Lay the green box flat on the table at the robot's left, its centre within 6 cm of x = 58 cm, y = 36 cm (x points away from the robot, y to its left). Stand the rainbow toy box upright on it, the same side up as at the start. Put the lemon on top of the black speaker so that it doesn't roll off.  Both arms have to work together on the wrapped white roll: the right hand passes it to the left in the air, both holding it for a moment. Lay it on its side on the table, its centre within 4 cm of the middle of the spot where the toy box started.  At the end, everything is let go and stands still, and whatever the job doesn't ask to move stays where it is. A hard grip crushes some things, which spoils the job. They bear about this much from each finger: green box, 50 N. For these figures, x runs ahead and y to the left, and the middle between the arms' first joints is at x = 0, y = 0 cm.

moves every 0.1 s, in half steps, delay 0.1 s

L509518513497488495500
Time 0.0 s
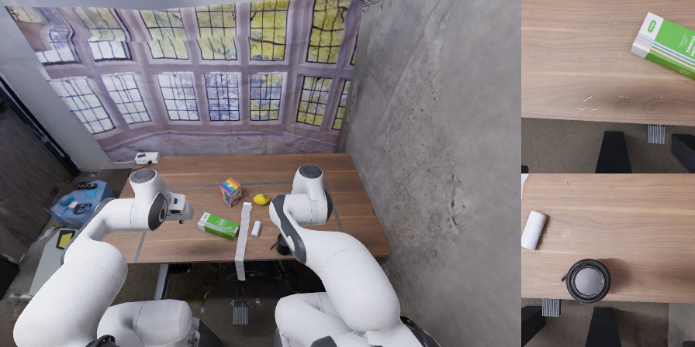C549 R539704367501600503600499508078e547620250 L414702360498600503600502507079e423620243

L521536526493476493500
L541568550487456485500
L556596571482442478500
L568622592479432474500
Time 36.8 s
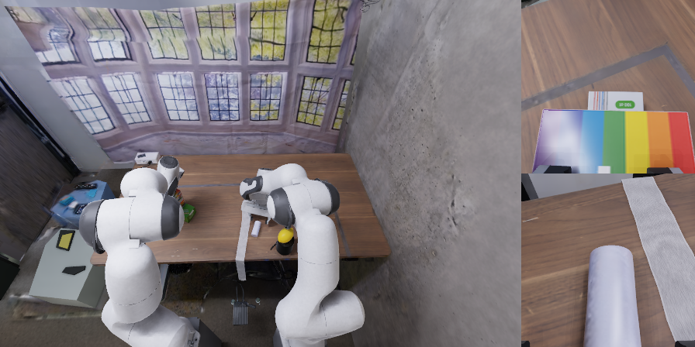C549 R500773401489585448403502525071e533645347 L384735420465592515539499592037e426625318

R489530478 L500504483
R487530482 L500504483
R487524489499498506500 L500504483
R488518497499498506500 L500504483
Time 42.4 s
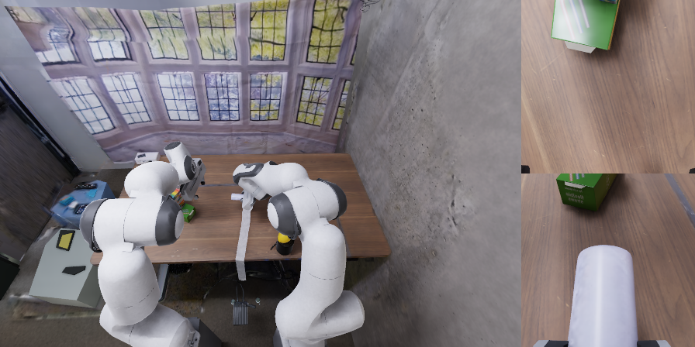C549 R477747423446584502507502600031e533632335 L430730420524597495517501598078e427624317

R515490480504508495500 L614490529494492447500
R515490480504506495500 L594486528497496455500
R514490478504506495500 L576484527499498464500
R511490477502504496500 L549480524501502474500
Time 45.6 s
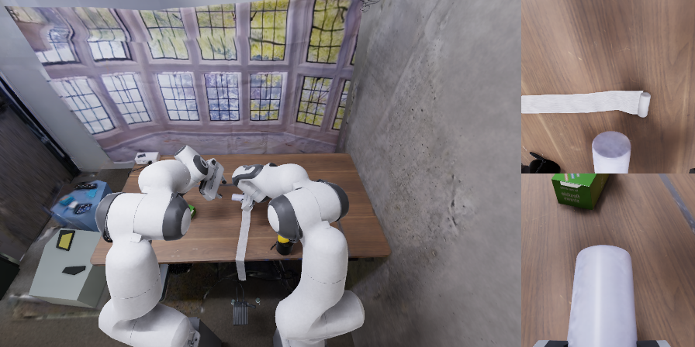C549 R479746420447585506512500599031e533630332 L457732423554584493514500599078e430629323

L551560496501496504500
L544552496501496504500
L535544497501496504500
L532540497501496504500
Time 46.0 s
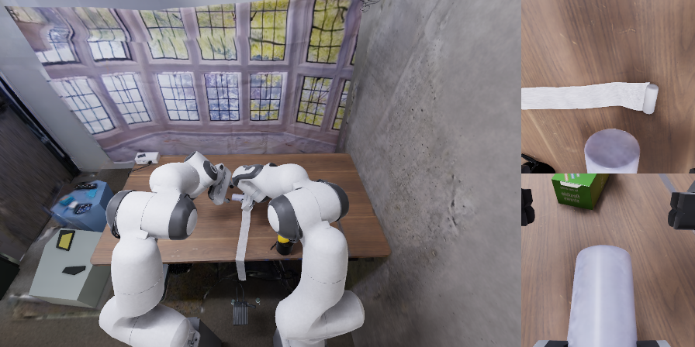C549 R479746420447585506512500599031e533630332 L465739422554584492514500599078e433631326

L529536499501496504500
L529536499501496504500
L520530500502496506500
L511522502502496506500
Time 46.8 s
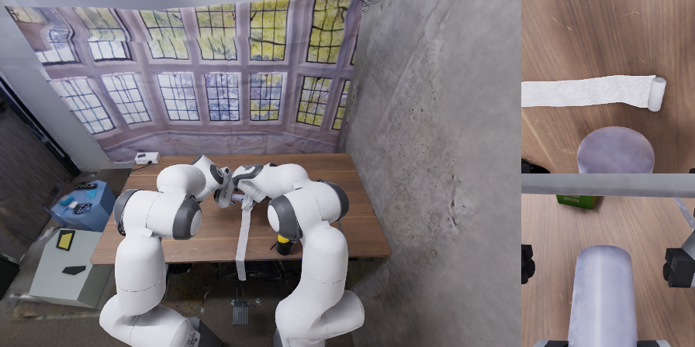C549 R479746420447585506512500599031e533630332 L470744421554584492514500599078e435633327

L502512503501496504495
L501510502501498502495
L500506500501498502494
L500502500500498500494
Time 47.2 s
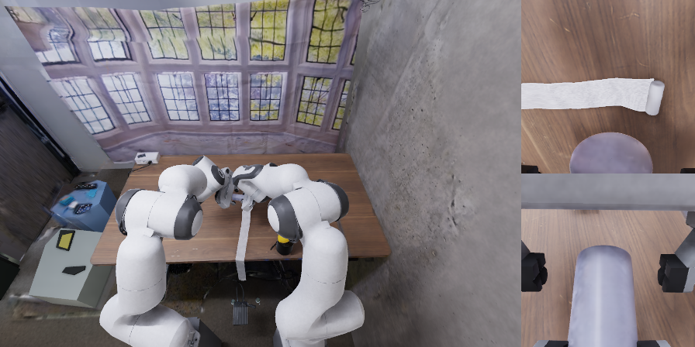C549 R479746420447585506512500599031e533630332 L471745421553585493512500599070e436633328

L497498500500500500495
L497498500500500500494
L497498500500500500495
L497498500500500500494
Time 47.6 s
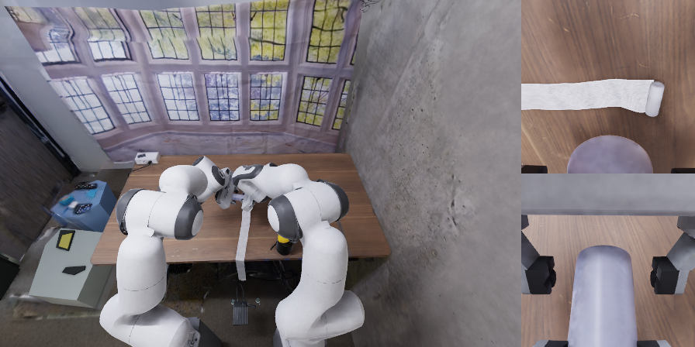C549 R479746420447585506512500599031e533630332 L471746421552585494512500599055e436633328

L499498498500500500494
L499498498500500500494
L499498498500500500494
L500498497500500500494
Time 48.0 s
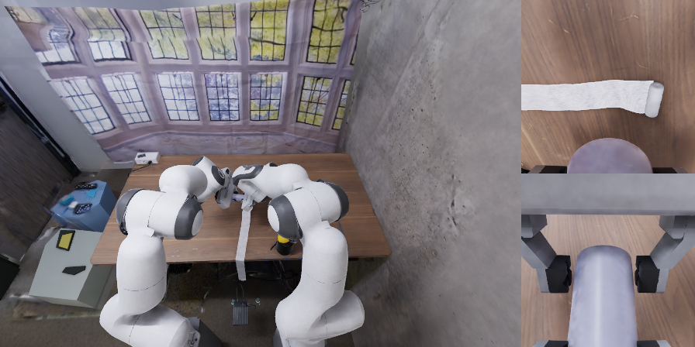C549 R479746420447585506512500599031e533630332 L471746421552585494512500599043e436633328

L500498497500500500494
L500498497500500500494
L500498497500500500494
L499498498500500500494
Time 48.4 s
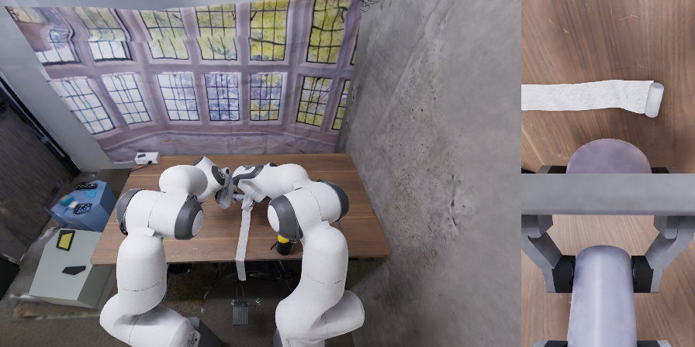C549 R479746420447585506512500599032e533630331 L471746421552585494512500599033e436633328

L499498498500500500494
L499498498500500500495
L499498498500500500495
L499498498500500500507
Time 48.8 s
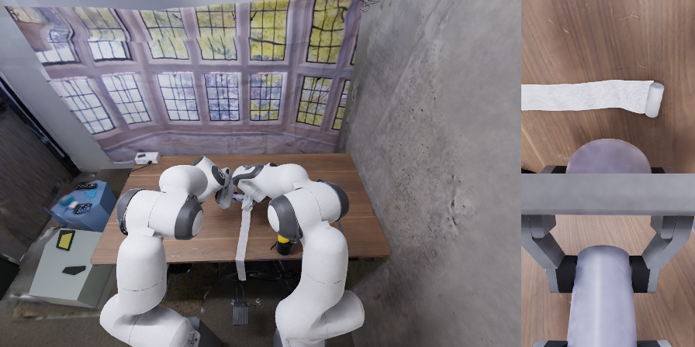C549 R479746420447585506512500599032e533630331 L471746421552585494512500599031e436633328

hold
hold
hold
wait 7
R502502499500500500539
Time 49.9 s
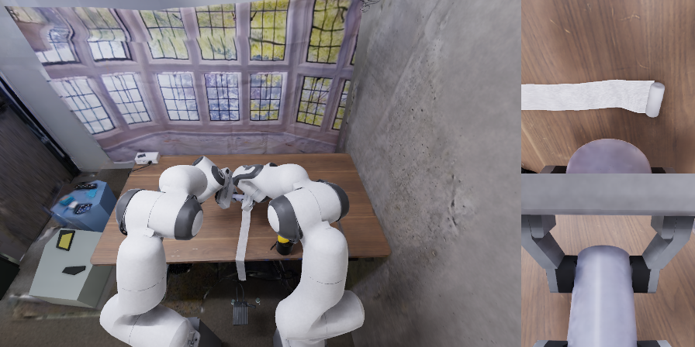C549 R479746420447585506511500599032e533630331 L471746421552585494512500599031e436633328

R502502499500500500539
R501502502500500500526
hold
R501498504
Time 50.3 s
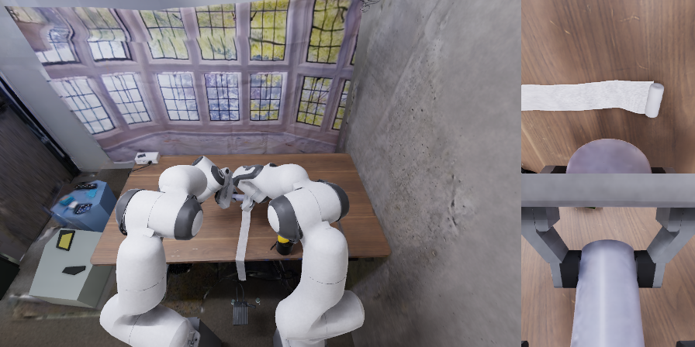C549 R479746420447585505511501599071e533630331 L470745421552585494511500599031e436633328

R501498504
R501498504
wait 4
R523482501
R545466497
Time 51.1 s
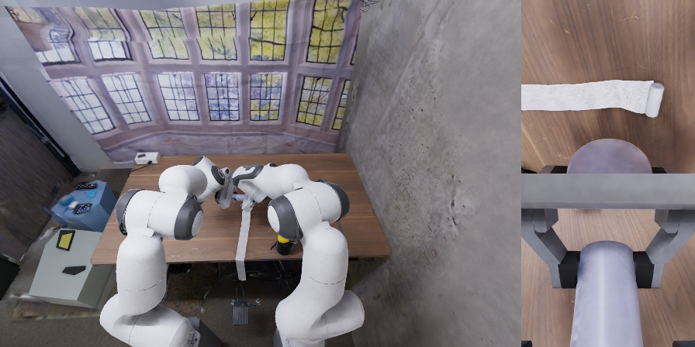C549 R479746420448585506511500599069e533629331 L470745421552585494512500599031e436633328

R572448488500502500500 L490516520500488500500
R591438472499502498500 L475534540500474500500
R612434450498512487500 L454562573500452500500
R624432429495520476500 L435590598500438500500
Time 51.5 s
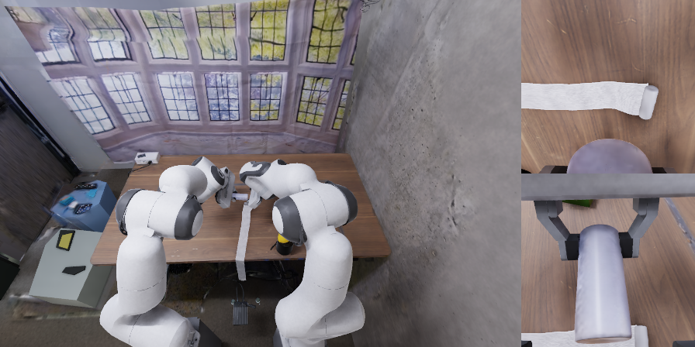C549 R490739421448585507513500599069e536626326 L469746423553585498504500600031e436634329

R634432409491530470500 L430608612498436501500
R636432395489534468500 L433616619497438500500
R627438396489534471500 L453608603499452498500
R618444403490532473500 L471598583499462498500
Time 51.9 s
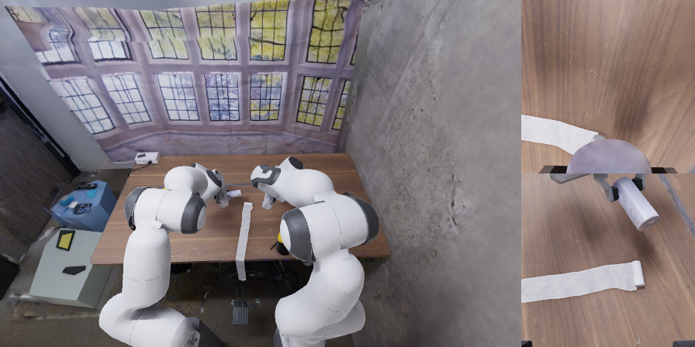C549 R510730412463592510525499597069e540618310 L459758435550585514473500596032e436641336

R588458424492526481500 L488584558502478499500
R564470442492520486500 L500570542502488499500
R533486464494512492500 L504556534502494496500
R514496478497508495500 L504544529
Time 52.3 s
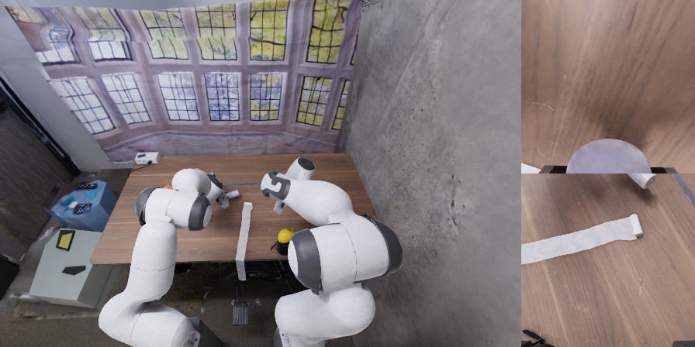C549 R525723401474596510535500594069e543614296 L456769440548586519462501593032e437650343

R502502489499506498500 L500538527
R500504493 L499538526
R499504496 L500538524
R499502496 L500540524
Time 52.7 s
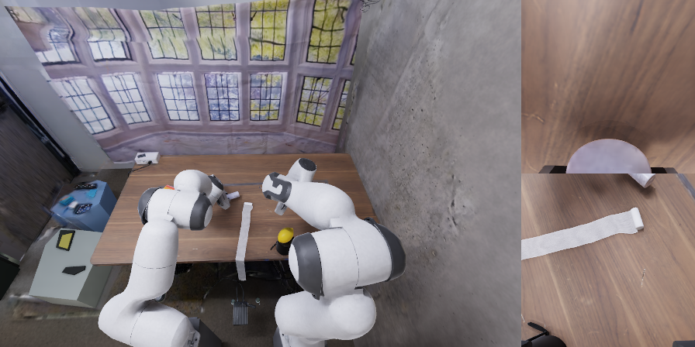C549 R526723400476596510537500593069e543614293 L456773441548586519461502592032e437653344

L499534523
L499528523
L499522523504500499539
L499518523504500499539
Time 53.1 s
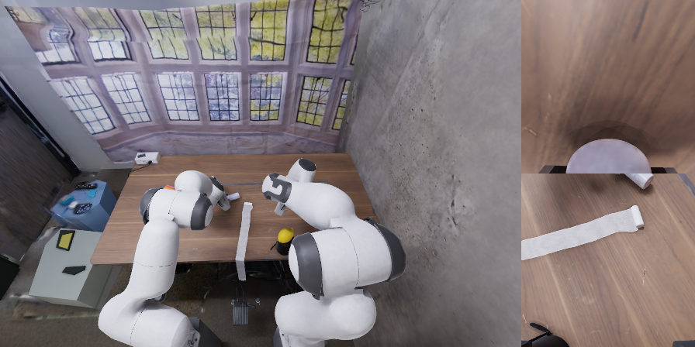C549 R526723399476597509538501592069e543614293 L456776441548586519461502592038e437655345

L499516523504500499526
L500516520504500499505
L500514514
L500510507
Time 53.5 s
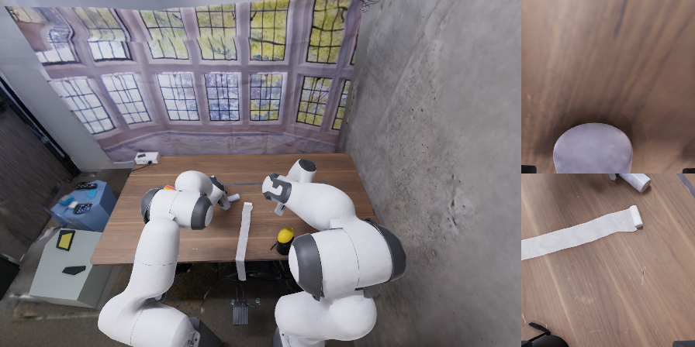C549 R526723399476597510538500592069e543614293 L456777443548585520461500592071e436656347

L501504502
hold
L500494497
L500494497
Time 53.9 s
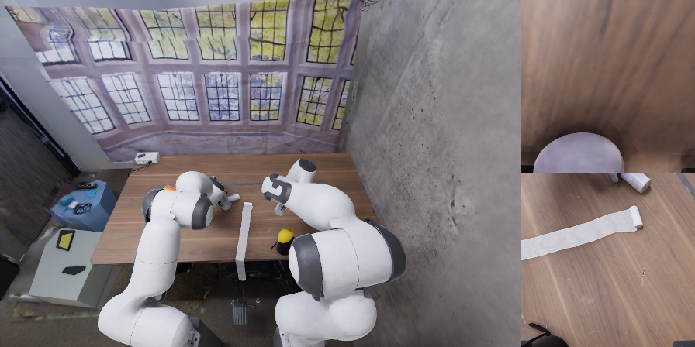C549 R526723399476597510538500592069e543614293 L456779444548585521461500592070e436658347

L500494497
L491474491
L482454488
L474434484
L466420477
L461406466
L460396458493502500500
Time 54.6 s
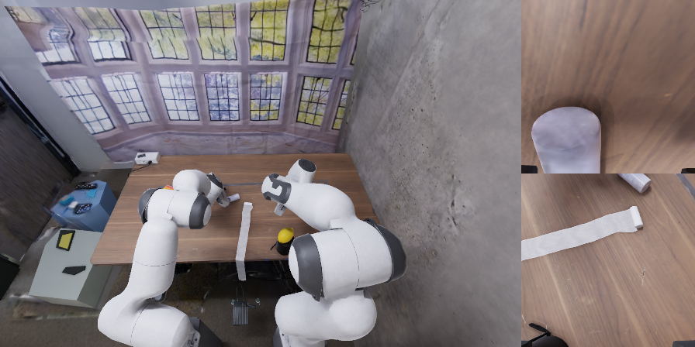C549 R526723399476597510538500592069e543614293 L453771446548584524459497591070e435654345

L459384450491504501500
L457374447490504500500
L463388448490502500500
L468408449488502501500
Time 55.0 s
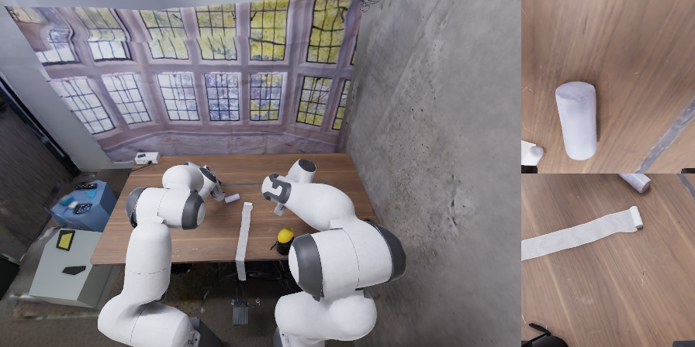C549 R526723399476597510538500592069e543614293 L448756445549584525460496592070e432644339

L479444454488502501500
L487474458488502501500
L493494463490502503500
L493502466488502504500
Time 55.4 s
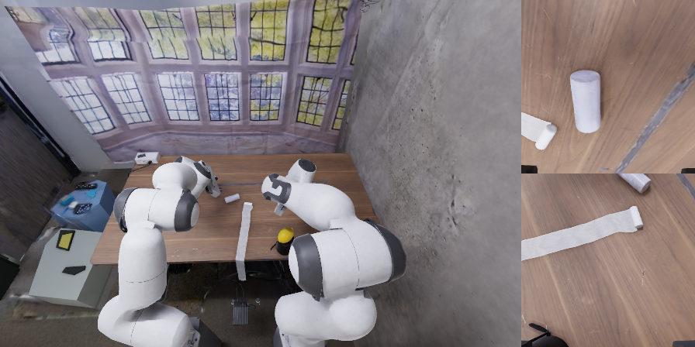C549 R526723399476597510538500592069e543614293 L446746443549583525460496592070e431638334

L493502470490502503500
L495498472490502503500
L495496476491500501500
L496492483
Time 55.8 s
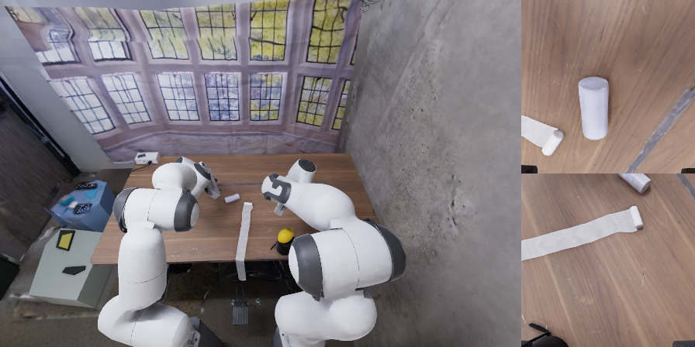C549 R526723399476597510538500592069e543614293 L445747441549584522461499592070e431638334

L497492490
L501496494
hold
hold
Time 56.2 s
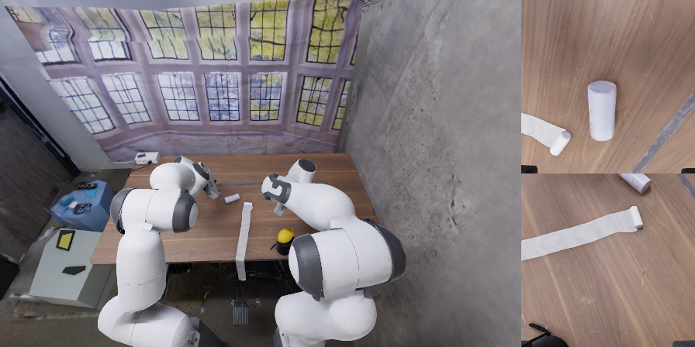C549 R526723399476597510538500592069e543614293 L445746439549585521460500592070e430636332

L501504502
L500502503
L498502504
L498502504
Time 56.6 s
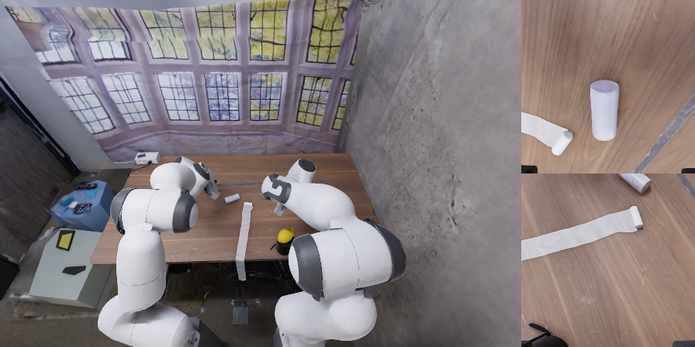C549 R526723399476597510538500592069e543614293 L445746438549585520461501592070e430636332

L499502506
L501502504
L501502504
L501502504
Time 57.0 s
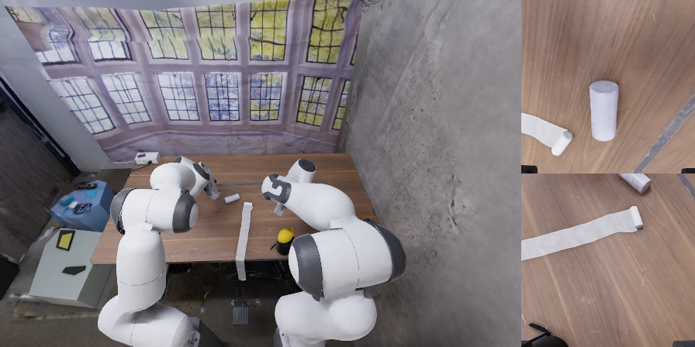C549 R526723399476597510538500592069e543614293 L445746438549585520460501592070e430636332

L501502504
L501502504
L501502504
L501502504
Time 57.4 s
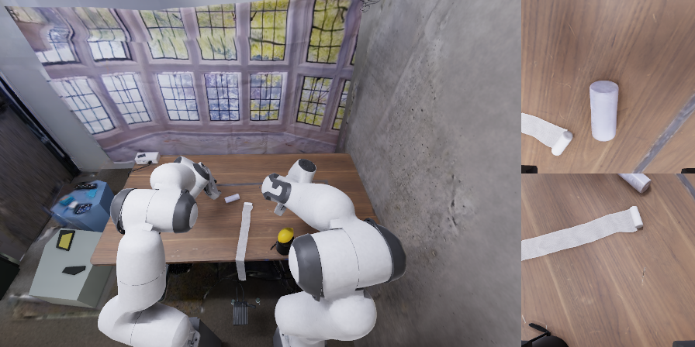C549 R526723399476597510538500592069e543614293 L445746438549585520460501592070e430636332

L501502504
L501502504
L501502504
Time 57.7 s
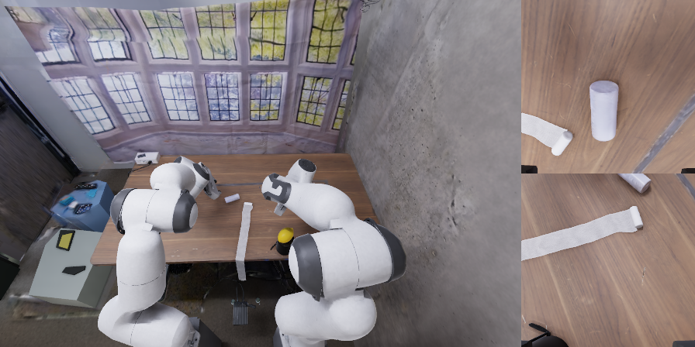C549 R526723399476597510538500592069e543614293 L445746438549585520460501592070e430636332

L501502504
L501502504
L500502503
done
